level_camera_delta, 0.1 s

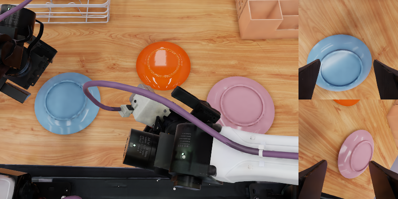R 84 582 174, 5 69 73, 55 -63 55, 71. L -279 597 284, -34 87 36, 51 -15 85, 84. Camera 698, -1 94 35, 100 1 0

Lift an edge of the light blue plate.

R472504478500490489494 L496511493489484495500
